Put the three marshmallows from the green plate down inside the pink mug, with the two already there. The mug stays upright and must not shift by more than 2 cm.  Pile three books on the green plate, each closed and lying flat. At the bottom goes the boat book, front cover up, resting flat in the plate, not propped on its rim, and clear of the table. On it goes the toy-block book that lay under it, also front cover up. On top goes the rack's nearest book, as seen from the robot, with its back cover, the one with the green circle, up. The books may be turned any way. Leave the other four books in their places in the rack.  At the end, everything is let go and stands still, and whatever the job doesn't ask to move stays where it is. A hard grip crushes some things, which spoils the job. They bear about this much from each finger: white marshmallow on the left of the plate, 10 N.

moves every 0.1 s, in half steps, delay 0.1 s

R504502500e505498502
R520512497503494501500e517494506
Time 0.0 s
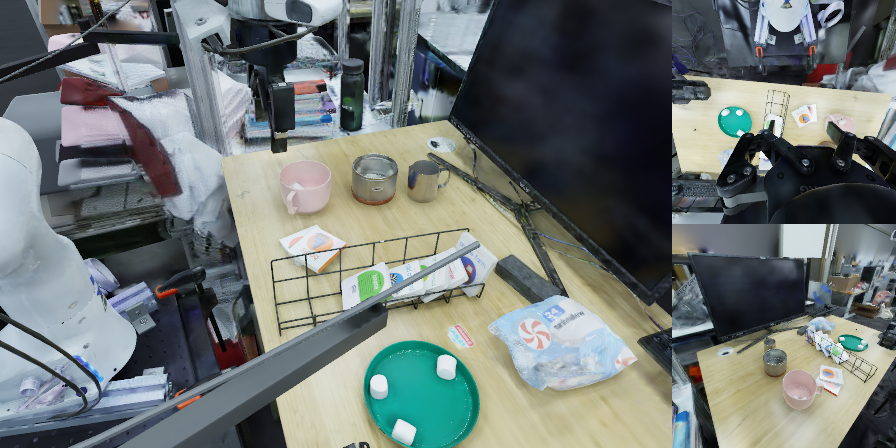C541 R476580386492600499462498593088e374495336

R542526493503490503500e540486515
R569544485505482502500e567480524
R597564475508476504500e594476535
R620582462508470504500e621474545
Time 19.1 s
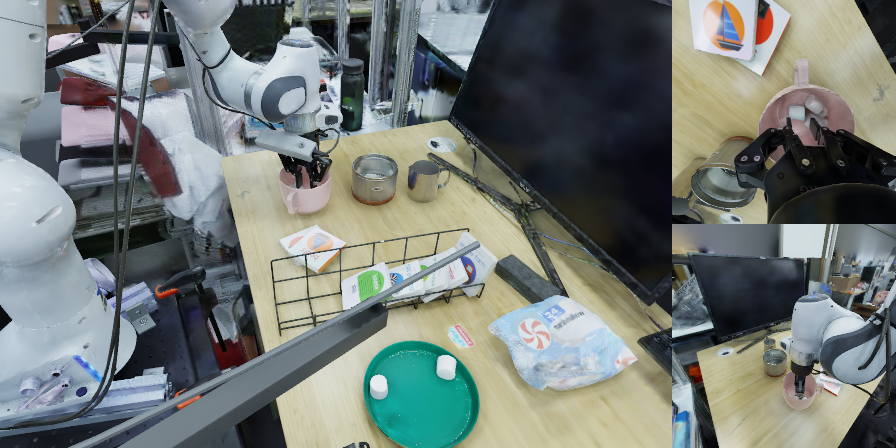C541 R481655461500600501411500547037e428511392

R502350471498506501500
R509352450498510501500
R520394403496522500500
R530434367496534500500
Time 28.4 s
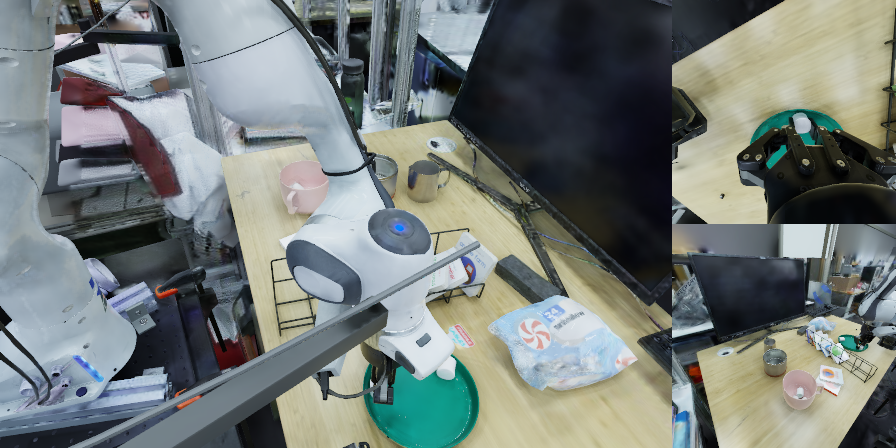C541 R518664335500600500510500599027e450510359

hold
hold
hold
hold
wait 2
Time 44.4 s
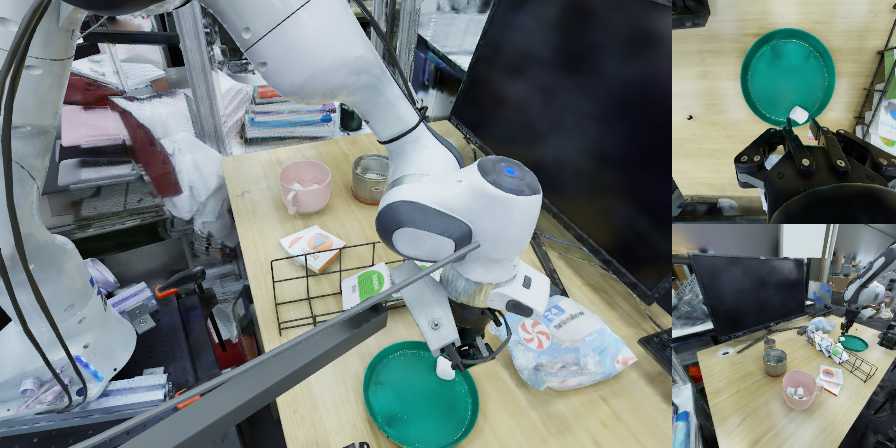C541 R547652343500600499472500596037e454515362

R499496503
R498496501
R496498501
R496498501
R496498501
R496498501
R496498501
R496498501
R496498501
R496498501
R496498501
R496498501
R496498501
R496498501
R496500500501492502505
R496504500501482502505
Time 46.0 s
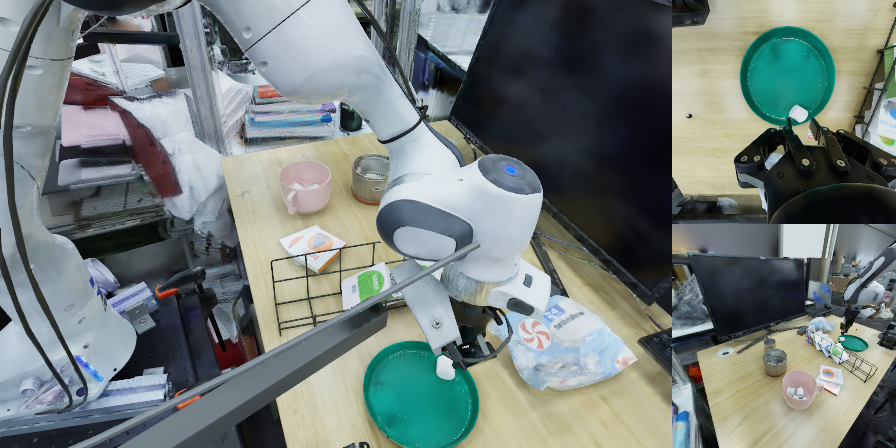C541 R547652343500600500471500596038e454515362

R495510498501460502500
R494518496501444502500
R493522494500434500500
R496526489500430500500
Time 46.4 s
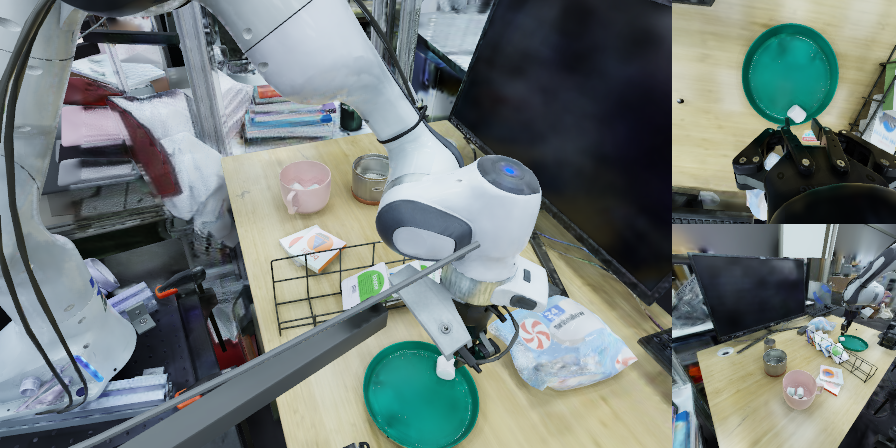C541 R547652344499600500455499589042e455515361

R498526484497434499500
R502526482497436499500
R505528483497444497500
R505530483497450497500
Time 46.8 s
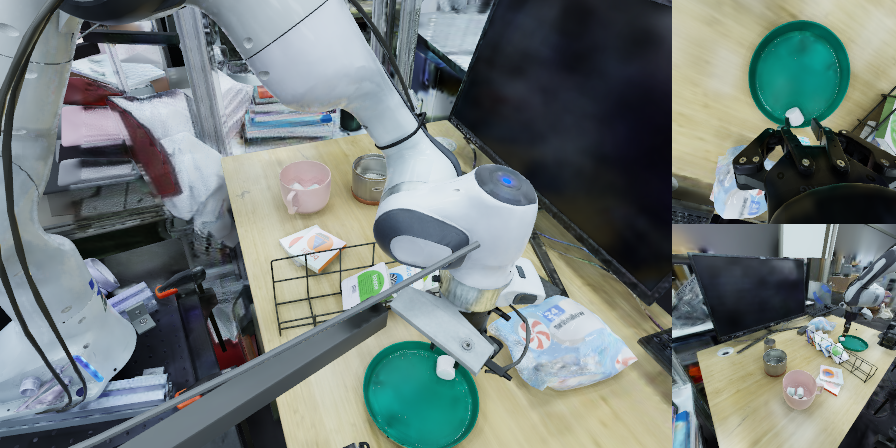C541 R546655344499600502429498571042e456516359

R505542485495464498500
R505552485495476498500
R506554487495486498500
R506552487495490498500
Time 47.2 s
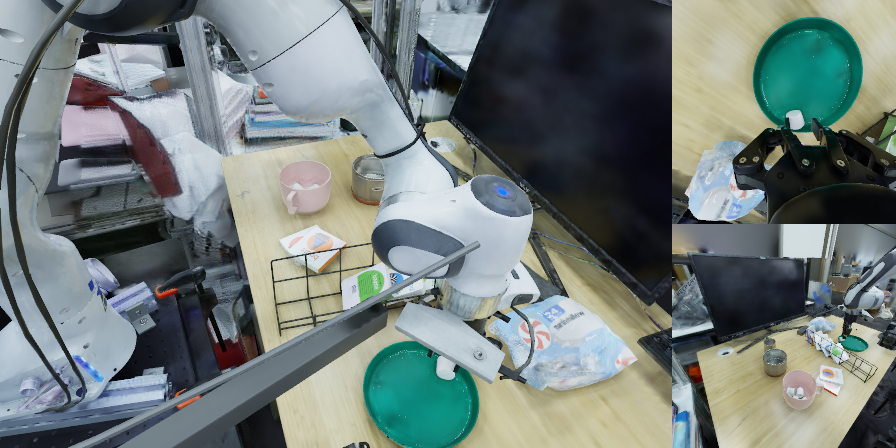C541 R545659344499600501419498559042e457517358

R508538486497494499500
R510524488497494499500
R512514487
R515510488
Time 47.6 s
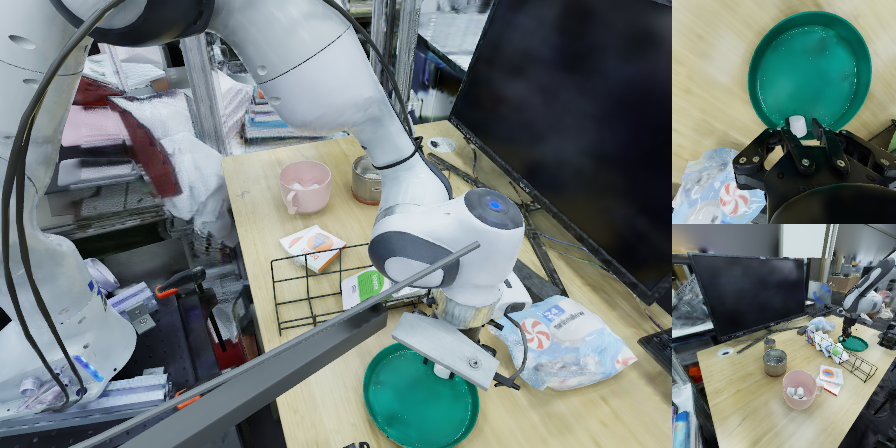C541 R544663344498600501418498557042e459519358

R515510490
R515510490
R515510488
R512510491
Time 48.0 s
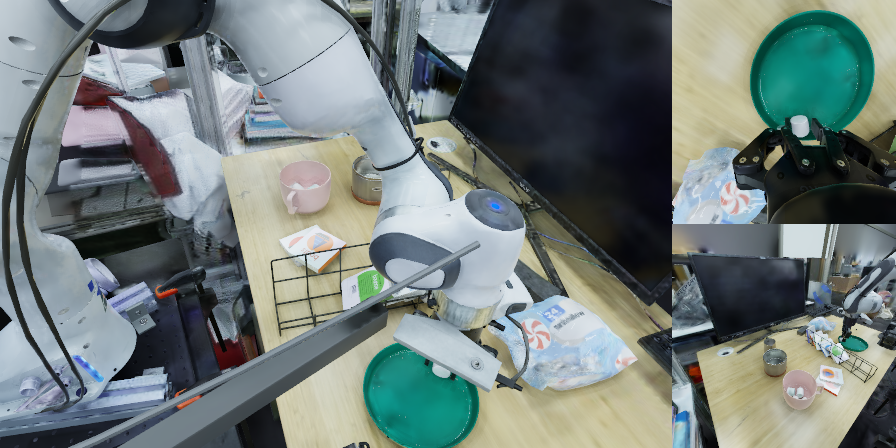C541 R545663343499600500417499556042e459520357

R507508495
R504504499
hold
hold
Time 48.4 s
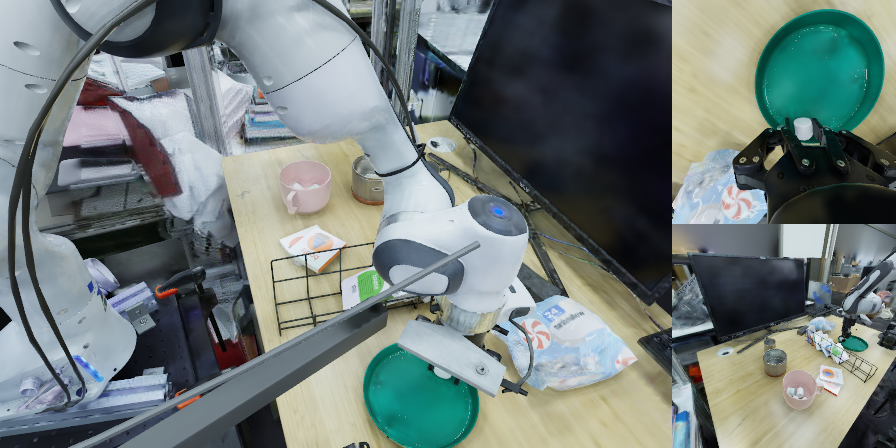C541 R546665342499600500417499555042e461521356

hold
hold
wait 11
R496498501500502500481
R496498501500502500481
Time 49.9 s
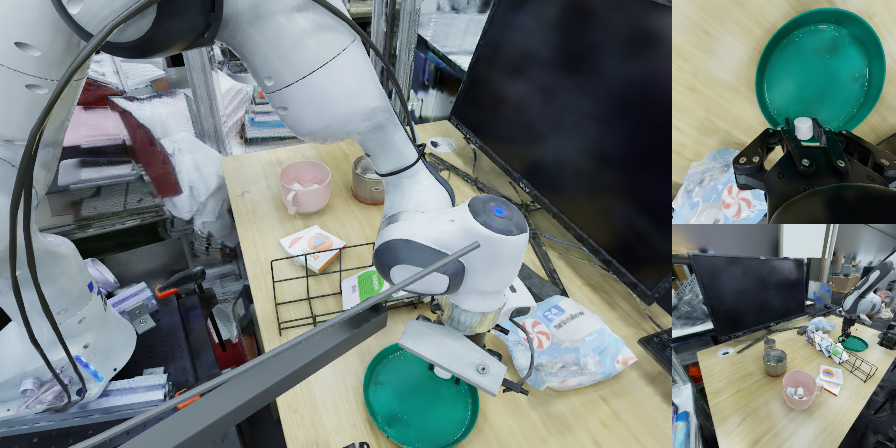C541 R546665342499600500417500555041e461521356

R496498501500502500484
R496498501500502500494
hold
hold
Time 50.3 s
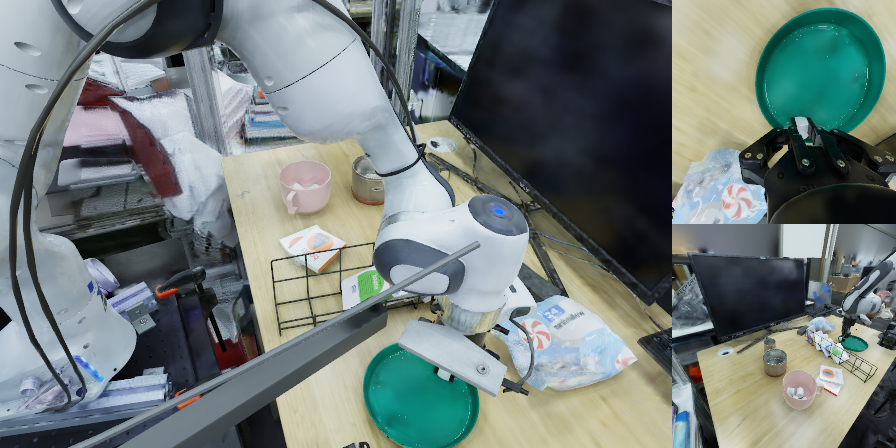C541 R546665342499600500417500555023e461521356

hold
hold
hold
hold
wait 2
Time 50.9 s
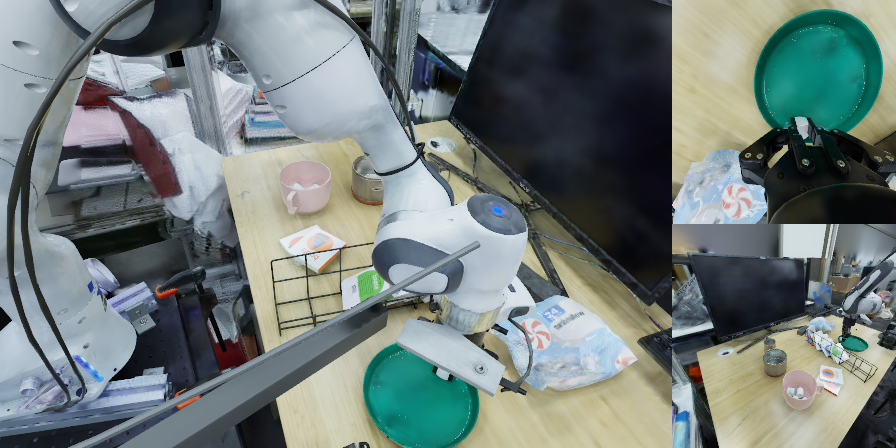C541 R546664342499600500417500556023e460520357

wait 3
R502478499
R502456499
R496408508
R487370516
R475342531
R465328538
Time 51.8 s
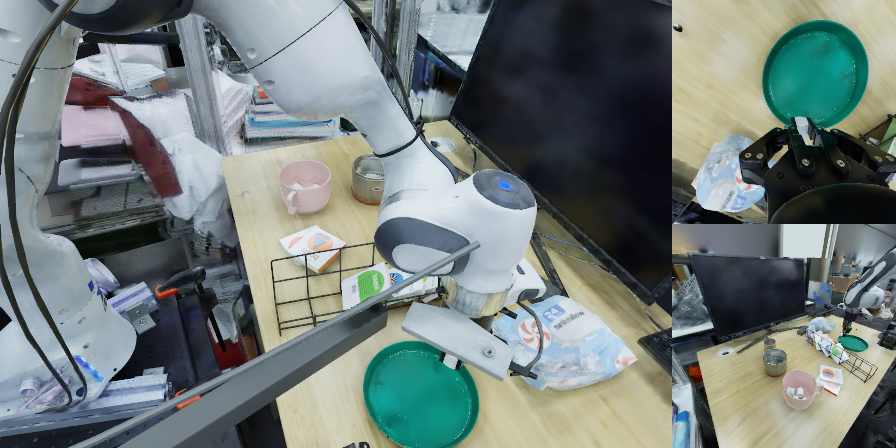C541 R548653343501600499417501556023e455515357

R446354563
R434384580
R415432610
R405468629
